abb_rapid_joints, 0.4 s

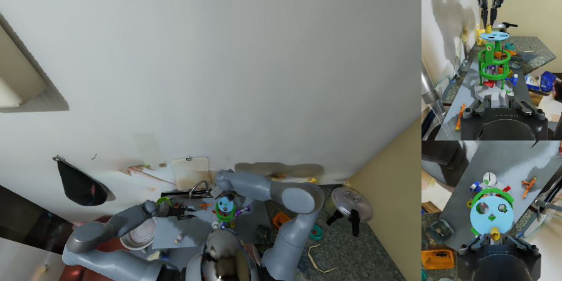R joints -92 -75 72 108 53 -22 -61, 403 -97 319, 11 -17 -98, 84 54 0, 20. L joints 105 29 -40 -110 -72 -23 41, 360 127 221, 5 -87 -50, -100 -6 1, 29. Camera -41 38 1313, 70 -3 -72, -5 -100 -1
T_ROB_R: MoveAbsJ [-92.3,-75.3,72.0,108.0,53.3,-22.5,-60.5], vmax, fine, tool0;
T_ROB_R: g_MoveTo 19.9;
T_ROB_L: MoveAbsJ [105.4,28.6,-39.8,-109.6,-72.2,-22.6,41.0], vmax, fine, tool0;
T_ROB_L: g_MoveTo 29.3;

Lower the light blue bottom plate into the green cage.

T_ROB_R: MoveAbsJ [-94.5,-75.8,71.4,109.5,52.7,-23.8,-57.0], vmax, fine, tool0;
T_ROB_R: g_MoveTo 6.3;
T_ROB_L: g_MoveTo 30.4;
